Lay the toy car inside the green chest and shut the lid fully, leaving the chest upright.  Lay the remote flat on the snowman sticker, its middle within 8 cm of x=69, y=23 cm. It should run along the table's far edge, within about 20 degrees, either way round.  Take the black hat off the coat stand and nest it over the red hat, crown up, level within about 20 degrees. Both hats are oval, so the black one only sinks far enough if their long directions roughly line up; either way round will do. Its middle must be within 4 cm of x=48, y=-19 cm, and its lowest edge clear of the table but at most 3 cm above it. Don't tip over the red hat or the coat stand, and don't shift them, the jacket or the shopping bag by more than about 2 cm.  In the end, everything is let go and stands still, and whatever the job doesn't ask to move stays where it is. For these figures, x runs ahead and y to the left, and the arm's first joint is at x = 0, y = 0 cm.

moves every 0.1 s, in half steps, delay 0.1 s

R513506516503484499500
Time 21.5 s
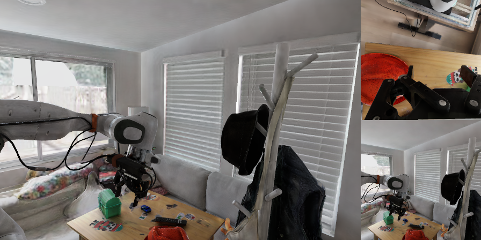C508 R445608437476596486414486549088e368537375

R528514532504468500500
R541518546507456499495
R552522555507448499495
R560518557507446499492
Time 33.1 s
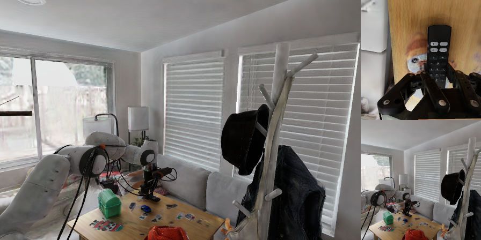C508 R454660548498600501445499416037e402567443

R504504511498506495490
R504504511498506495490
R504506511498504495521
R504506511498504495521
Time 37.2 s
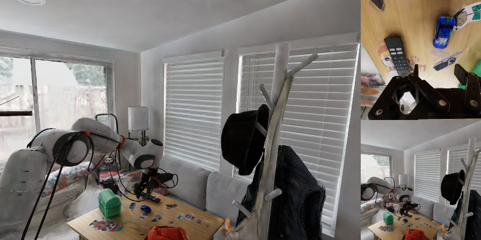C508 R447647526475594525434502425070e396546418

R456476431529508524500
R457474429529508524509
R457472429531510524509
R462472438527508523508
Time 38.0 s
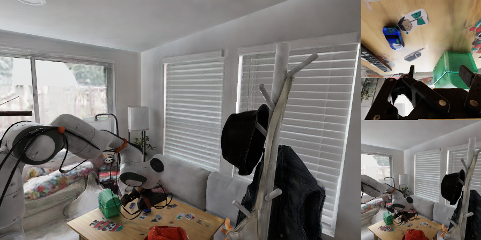C508 R435644503457575550426502433084e387538398

R446462463531508524500
R447462472531508524500
R453464484526506520500
R460464496523506517500
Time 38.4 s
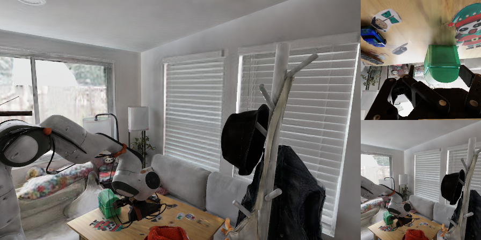C508 R427642496451563560422500437084e382537392

R467466505520504513500
R474466510519504511500
R482468512518502510500
R484468513518502508500
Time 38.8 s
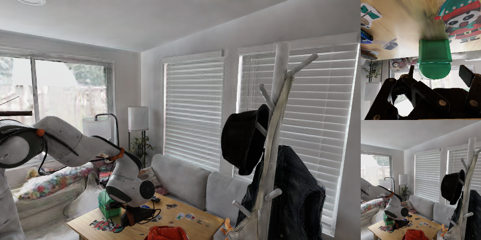C508 R421642494449556565421499439084e379536389

R488468512516502507500
R488468512516502507500
R492468514515502506500
R496468514513502506500
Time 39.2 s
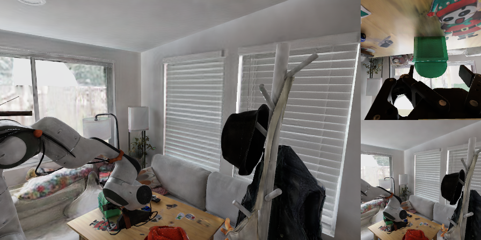C508 R418641494448552568420498440084e379536388

R502468516512500503500
R505468518510500502500
R507468518511500500500
R507470518511500500500
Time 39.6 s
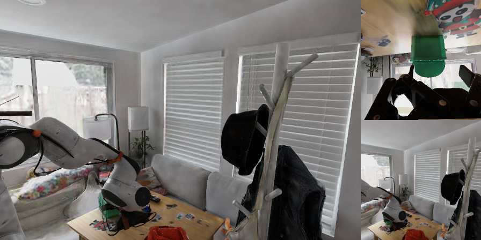C508 R417641493447550569420498440084e378536387

R507470518510500502500
R509474515508500501500
R510482511
R509490508
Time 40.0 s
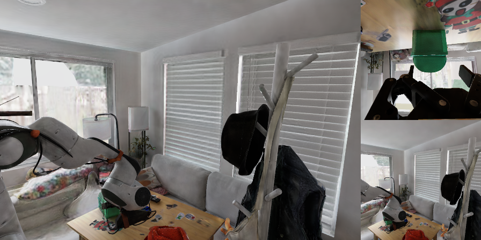C508 R417638495447547571420499440084e378536387

R507496505
R505500504
R504504502
R502506501
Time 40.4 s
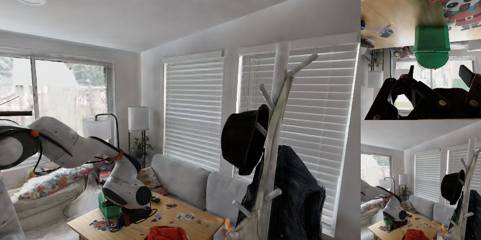C508 R418637495447547571420500440084e378536386

R502506501
R501506503
R499506502
R499504502
hold
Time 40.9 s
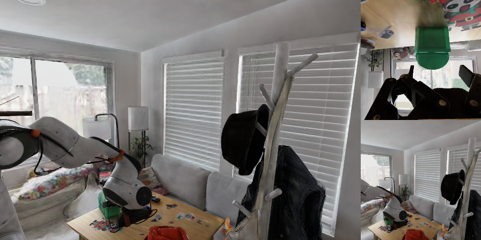C508 R418637495447547571420500441084e378536387

hold
hold
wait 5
R484510521500498500500
R467522545500496500500
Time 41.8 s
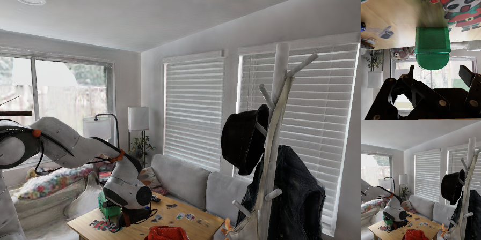C508 R418637496447547571420500440084e378536388

R457532560498494499500
R458538560
R464540556
R481530538
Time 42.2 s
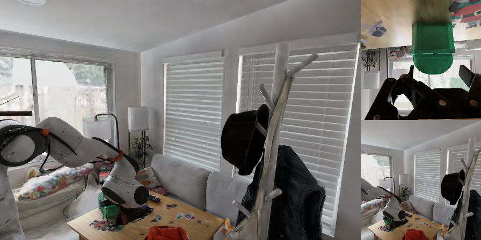C508 R412640503445546570422499438084e380536391

R495520522
R504512511
R506508507
R502504505499502497460
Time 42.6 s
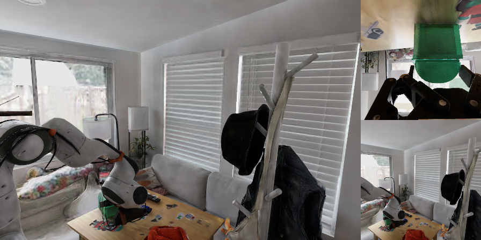C508 R410643506444546569422499438084e382537394

R498504504501500498460
R497502501501500498460
R500502500500500500460
R503496497490500513460
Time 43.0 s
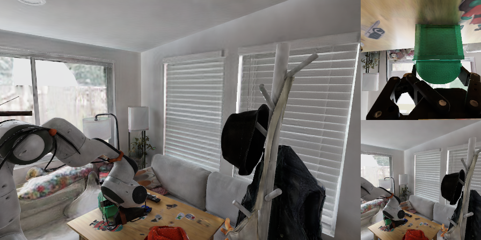C508 R410643507445547569422500438075e382537394

R509490495481500524460
R511484496471500536490
R510482498466498542490
R511482500465496546490
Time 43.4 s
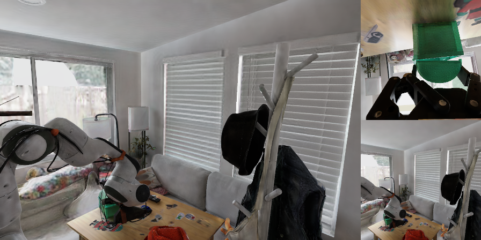C508 R411642507442546567421487440075e384537396

R510482502463496545490
R513484501462496547490
R514484502462496547490
R515486500462496547490
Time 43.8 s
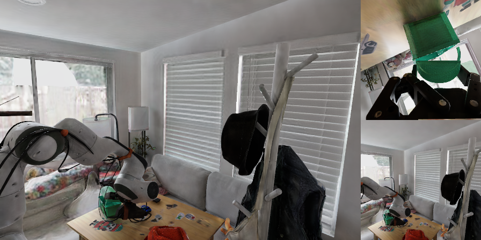C508 R412639508432543560427462444075e389539401

R517488501462496547490
R517488501462496547490
R519490502460494546490
R520492500460494546490
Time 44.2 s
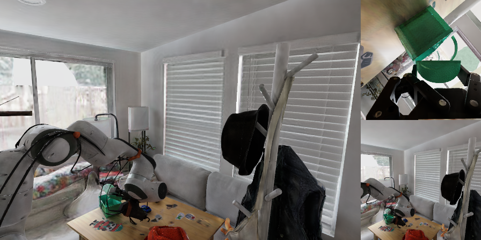C508 R413637510424536554437438452075e395542407

R520494500460494546490
R520496500460494546490
R520496498460494546490
R515500496468494534490
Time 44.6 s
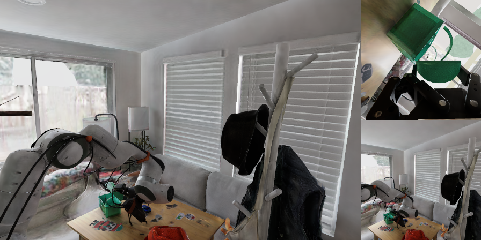C508 R416636512417526549453420463075e402546413

R512502492478494521490
R508502491486494511490
R505502489488496508490
R501502487489496506490
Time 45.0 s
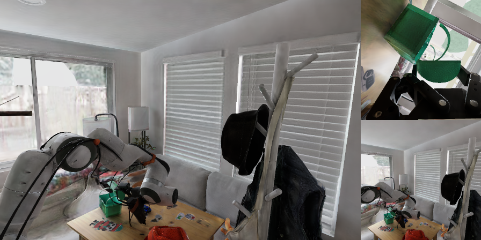C508 R417635513414521546462413469075e406550416

R500502485489496504490
R502502486492496503514
R504502486495496502512
R504502491497498501512
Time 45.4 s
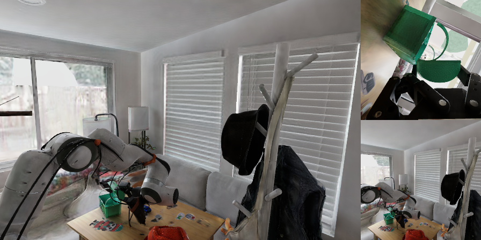C508 R417636512413521544464411472077e407550417

R502498496500498500508
R497492501
R496488505
R513484484
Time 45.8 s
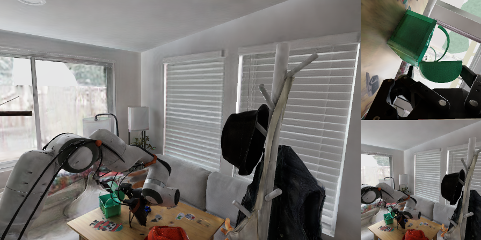C508 R418637511412522543464411473088e408550417

R528482466
R535484459
R535454459495502487500
R529424463488502473500
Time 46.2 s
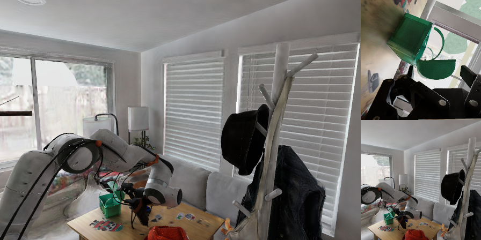C508 R421635507412522542464411473088e408550415

R515428476490502474500
R502440486494502480500
R494470493497504488500
R493498497499504493500
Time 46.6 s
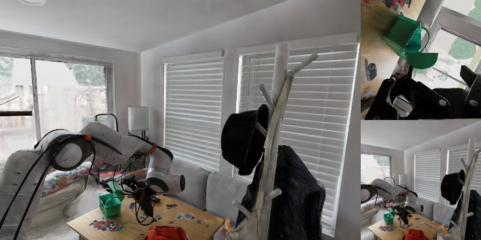C508 R425625504414532540456413476088e404546410

R492512499500504496500
R492514499
R492508499
R495502498
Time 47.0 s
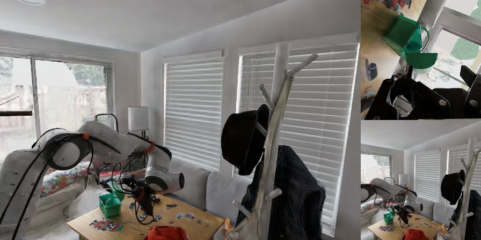C508 R425626504415534540455414477088e403545410

R497494497
R499492497
R500492500
R499494502
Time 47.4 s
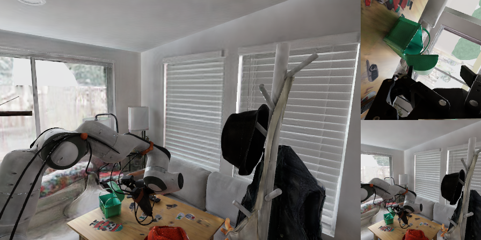C508 R424626503416535541454414477088e402545409

hold
hold
R500502504
R500502504
R503500503
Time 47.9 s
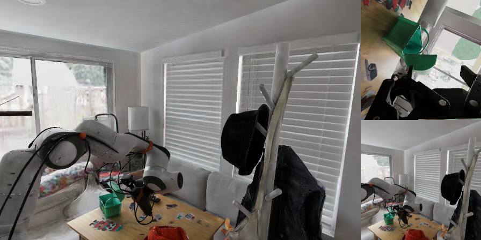C508 R424626503416535541453415477088e401544409

hold
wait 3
R513510506492510492500
R524518510486520483500
R528522510479528473500
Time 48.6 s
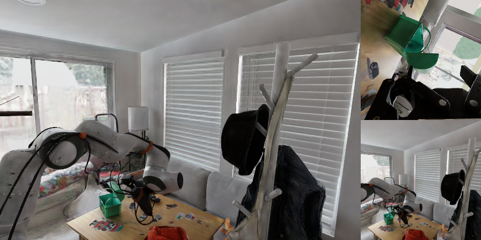C508 R426627504418537543451415479087e400544408

R525520507476532470500
R520516500472532468500
R518516495472532468500
R518518493471534468500
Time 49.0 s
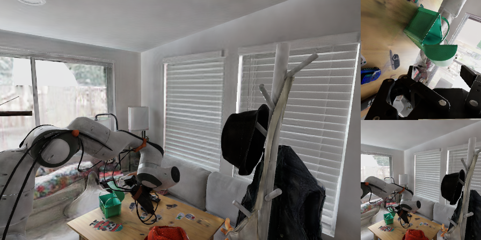C508 R432631508432552552437422496087e396542405

R520520494471534468500
R520522494472534468500
R520522494472532468500
R522524494472532468500
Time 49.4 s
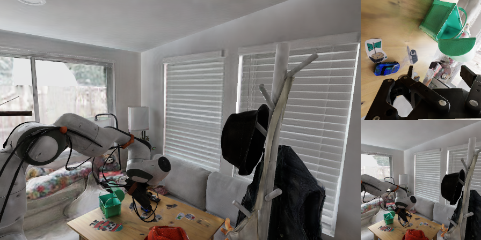C508 R437635510452569555426434517087e389539400

R524524495473532466500
R523522497473534466500
R524522500473534466500
R524520500475534467500
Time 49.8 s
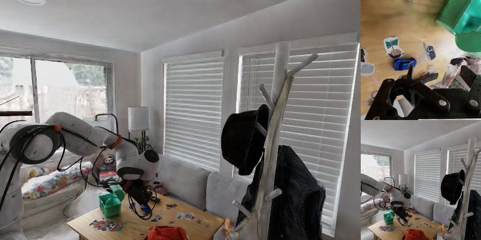C508 R442639511474582551421451538087e385538398

R526520500475534467500
R517514496481524479500
R514512497485522480500
R519512497485522480500
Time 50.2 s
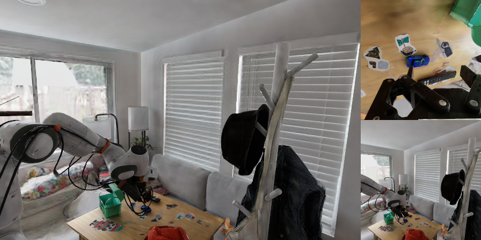C508 R446642512494590544422468554087e383538399

R520514498485522480500
R511512500489514486500
R513512501490514487500
R517514501490514487500
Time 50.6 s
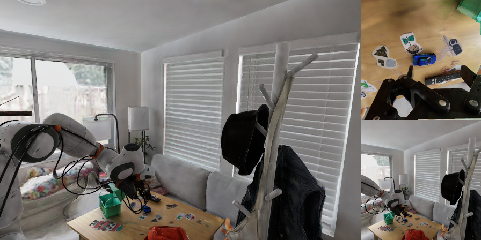C508 R448643512505592539425478563087e382538399

R521516502489516486500
R521518502487516485500
R518516504489514486500
R515510505493510491500
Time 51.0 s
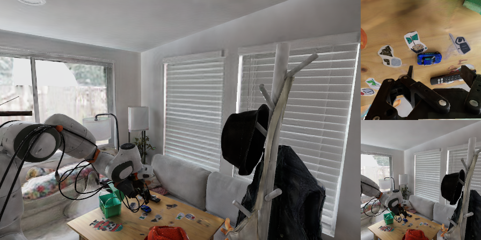C508 R450645512514593533429487569087e383538400

R514506504495506496500
R514504504
R514502502
R512502503
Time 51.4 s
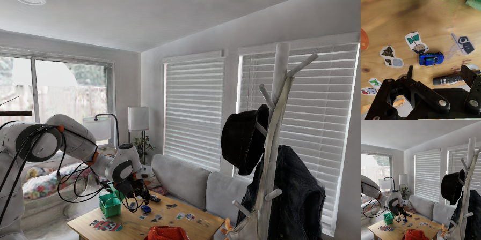C508 R450646512517593531430489571087e383538401

R509502504
R507500505
R503500503
hold
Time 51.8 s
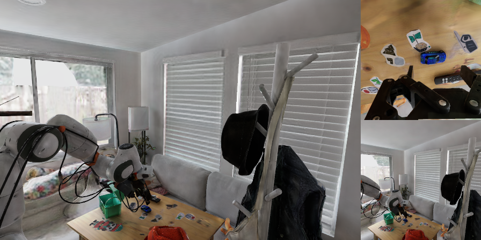C508 R452646513518593531431490571087e384538402

hold
hold
hold
hold
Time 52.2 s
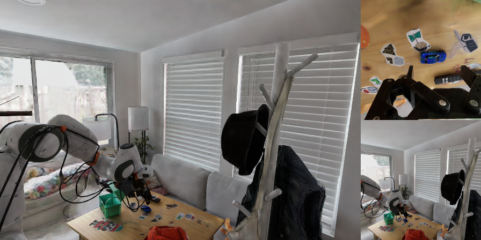C508 R452646513518594530431490572087e384538402

hold
R501522507500498500500
R505540513
R508552521503496499500
R510542522
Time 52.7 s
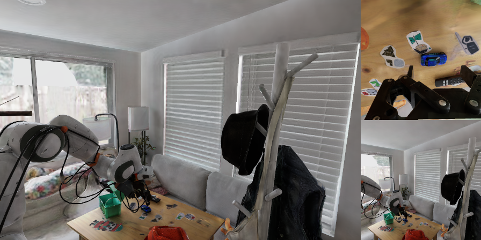C508 R452649513517594529431491571087e385539403

R512540523
R510532522503496497500
R511528520503496497500
R509524519503496497500
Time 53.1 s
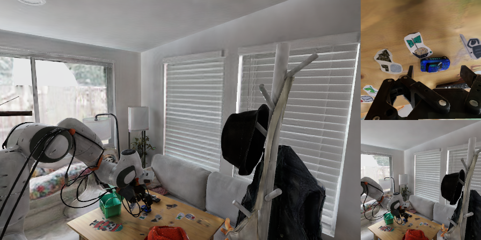C508 R452655515517594529430490571087e388540407

R509522519
R510520517503496497500
R508520517503496497500
R508520517503496497500
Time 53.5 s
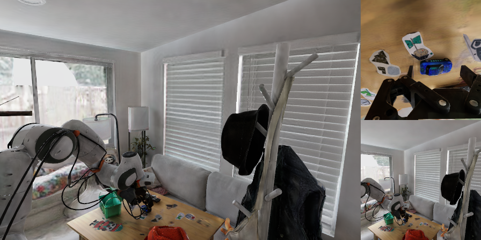C508 R453658516517594529430491570087e390541409

R507514514503496497500
R506510511
R506504511
R505502509
